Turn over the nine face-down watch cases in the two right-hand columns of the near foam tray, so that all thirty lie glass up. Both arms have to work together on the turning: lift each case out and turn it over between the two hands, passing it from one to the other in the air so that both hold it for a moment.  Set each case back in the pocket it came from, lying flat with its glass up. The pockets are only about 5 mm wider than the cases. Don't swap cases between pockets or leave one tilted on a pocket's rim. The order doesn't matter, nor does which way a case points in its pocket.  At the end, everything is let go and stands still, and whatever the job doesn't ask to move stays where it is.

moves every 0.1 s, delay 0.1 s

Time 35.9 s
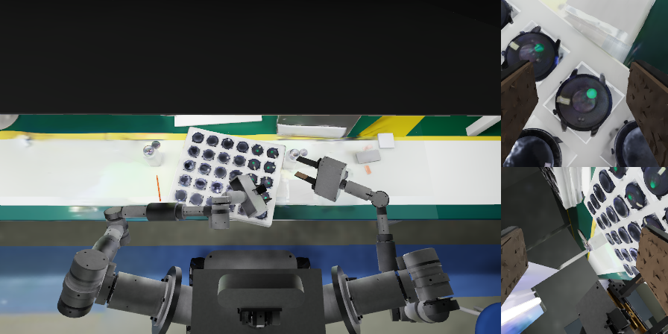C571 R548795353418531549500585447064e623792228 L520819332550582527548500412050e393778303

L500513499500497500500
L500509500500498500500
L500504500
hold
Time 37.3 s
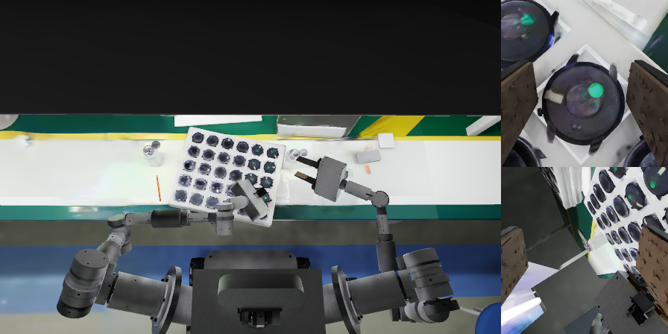C571 R548795353418531549500585447064e623792228 L520829333547582532556500417050e395782298

L500503500
L500502500
hold
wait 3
L500501500500499500485
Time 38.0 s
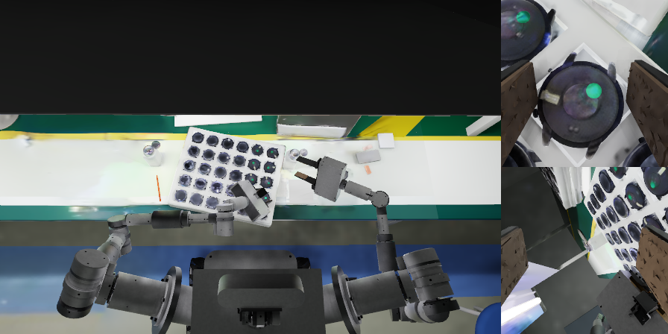C571 R548795353418531549500585447064e623792228 L521830333548582532556500417050e395782297

L499502500500499500485
L499501501500500500488
L499500501500500501488
L499496501500499500488
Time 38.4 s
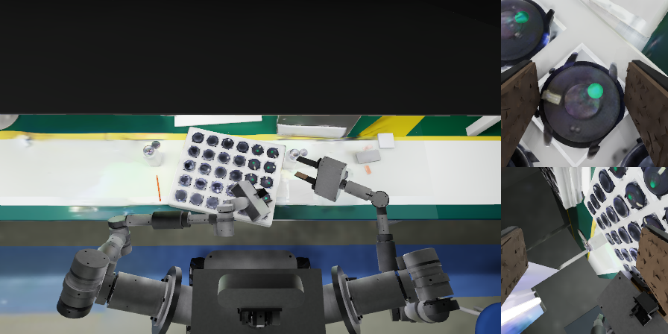C571 R548795353418531549500585447064e623792228 L521830333548582532556500417047e395783296

L500492501
L500487502496495496490
L499484504493490494490
R501501500 L498481507490485491490
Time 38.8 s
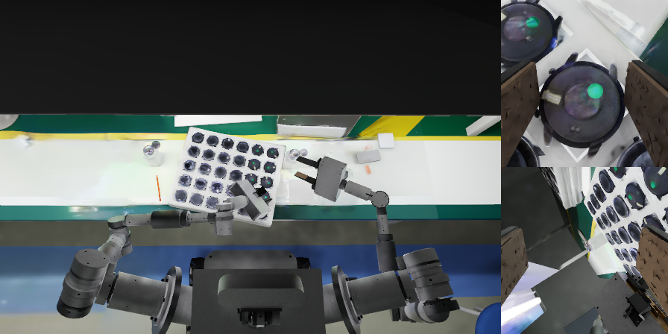C571 R548795353418531549500585447064e623792228 L520827333548582532561495421047e395783296

L498478509487482487490
L497476511483478485490
R500501500 L497476512479474483490
L497475513476472481490e514517465
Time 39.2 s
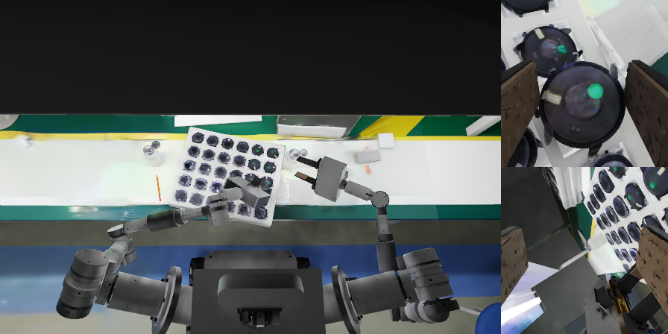C571 R548795353418531549500585447064e623792228 L519818337554579530576471442047e395787290

L496475513474471480490e520516463
R496501500 L497477512471470479490
R493501500500501501500 L497477513469469479490
R486500500 L498479513467471480490
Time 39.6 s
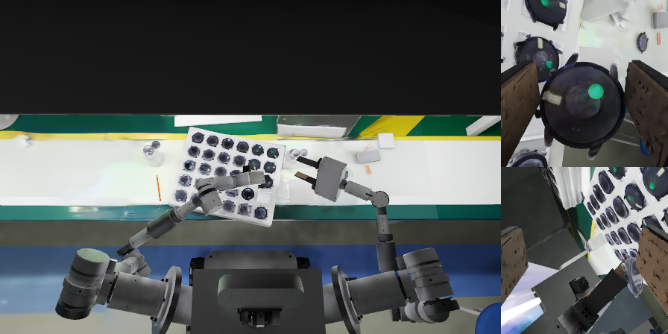C571 R548796353418531549500585447064e623792228 L518808343564572526575434497047e402793275

R480500500 L498481512467472480490
R475500500 L499484510468474482490
R472500500 L501486507469477483490e514501494
R471499500 L500490506472480485490e503500501
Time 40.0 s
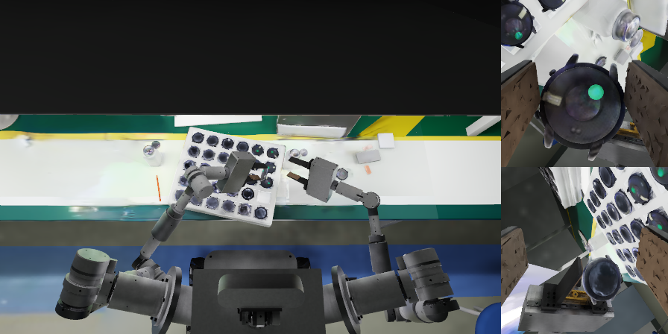C571 R539796353419530550499585447064e618793228 L516799349575563521536434566047e416795265

R470499500 L499493507474483487490
R474500500 L500496504478487490490
R477500500 L500498503483489492490e496500502
R484499500 L501500501488493495490e484501506
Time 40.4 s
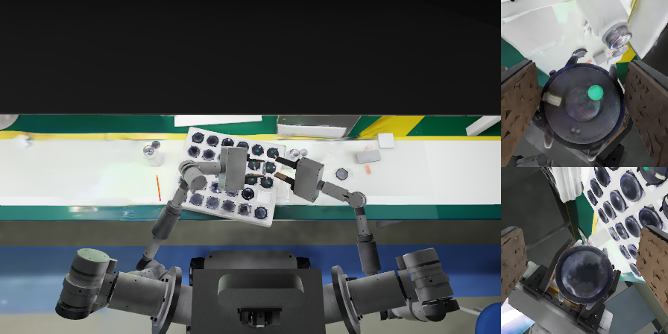C571 R528796353419530550499585447064e612794229 L516796351581556518507460592047e419795264

R490499500 L499502501493496497490
R495500500 L500500500497498498490
Le494500503
Le494500504
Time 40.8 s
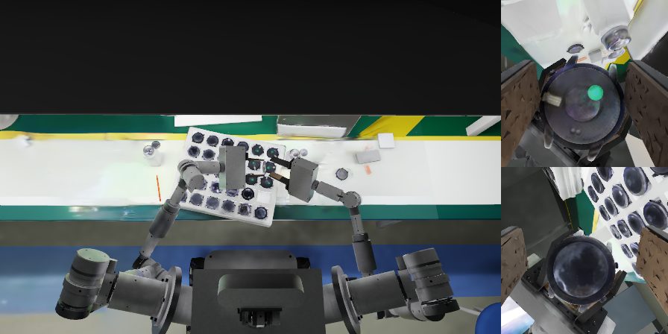C571 R524796353419530550499585447064e610795230 L516797352582554518500469595047e416795266

hold
hold
hold
R498500500
R495499500
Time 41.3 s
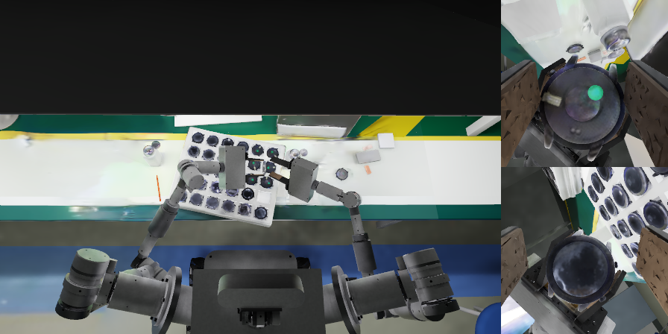C571 R524796353419530550499585447064e610795230 L516797352582554518500469595047e414795266

R491499500
R489499501
R490499500
R493500500
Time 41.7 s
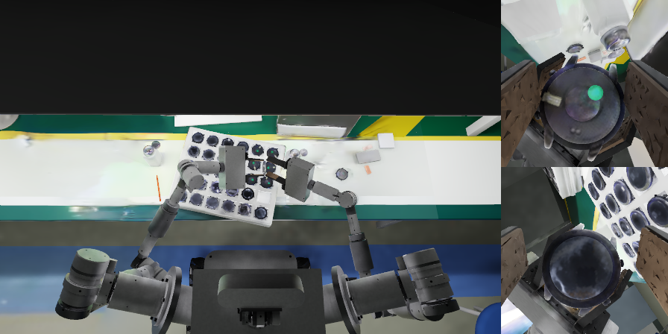C571 R520796353419530550499585447064e608795231 L516797352582554518500469595047e414795266

R497500500500500500471
R499500500500500500471
R500500500500500500488
R500500500500500500488
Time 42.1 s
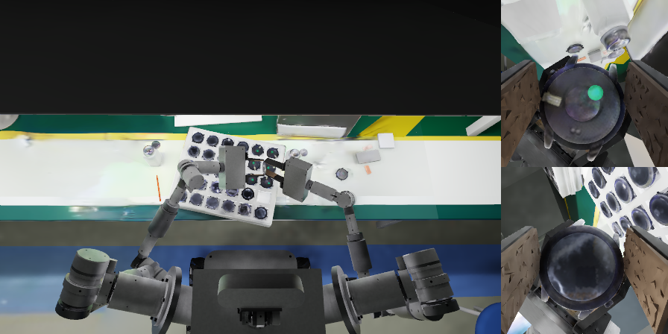C571 R519796353419530550499585447047e607795231 L516797352582554518500469595047e414795266

R500500500500500500488
hold
L500500500500500500518
L500500500500500500518
L499500500500500500506e485499508
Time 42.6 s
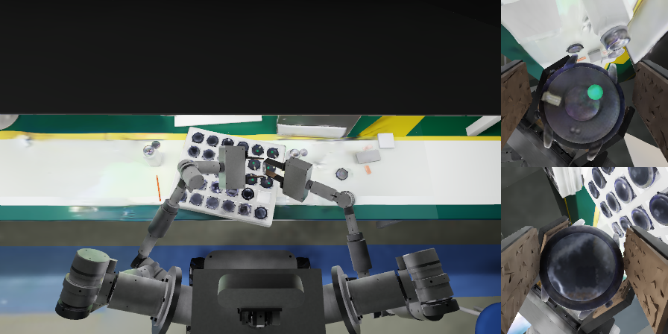C571 R519796353419530550499585447047e607795231 L516797352582554518500469595061e414795266

L497500500e481499510
R501499499503501493490 L485501500
R501498497506502486490 L475500500
R502500493509502477490 L464501500
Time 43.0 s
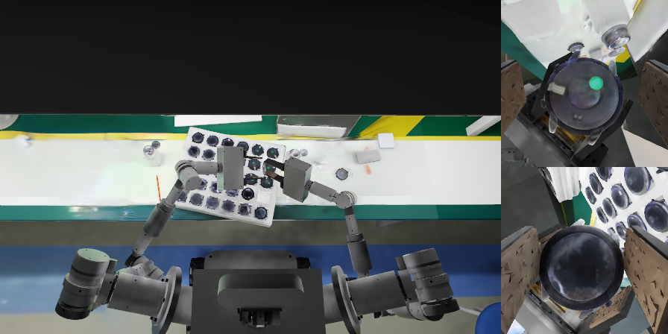C571 R519796353422535552505586449047e606795231 L513796351583553517500469595064e408795267

R502503489511503470490 L455501500
R503509484512501462490 L451501499
R503513481511499456490 L449501499
R502517480508497454490 L453501499
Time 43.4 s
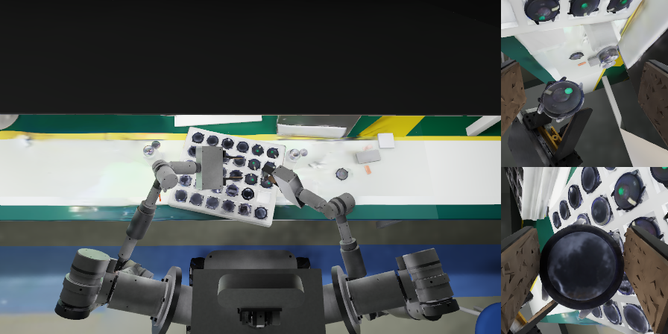C571 R520799347447560560547580462047e601795231 L494796351583553518500469595064e398796263

R500519479505495453490 L458501499
R499520481501493456490 L470500499
R498523482497493460490 L481500499e493499496
R497523486497494469490e483499541 L491500499e499500498
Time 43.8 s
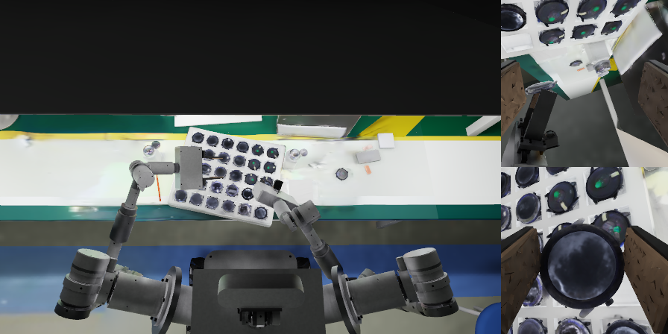C571 R521809338490579560590533471047e588795242 L477796352582554518499469595064e390795260

R499523489496495475490e491499539
R498520496498495485490
R498521498499496494490
R499519500499497497490
